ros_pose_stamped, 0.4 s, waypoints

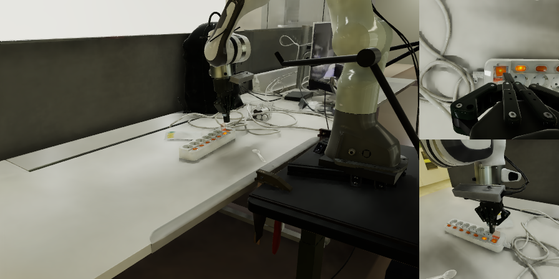R 514 -101 85, -12 -2 -99, -11 99 0, 0. Camera -297 1060 465, 58 -75 -31, -79 -61 0
pose: {position: {x: 0.5136, y: -0.1007, z: 0.0855}, orientation: {x: 0.054, y: -0.997, z: 0.005, w: 0.061}}
gripper: {position: 0.0000}

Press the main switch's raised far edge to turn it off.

pose: {position: {x: 0.5148, y: -0.1055, z: 0.0583}, orientation: {x: 0.053, y: -0.997, z: 0.004, w: 0.062}}
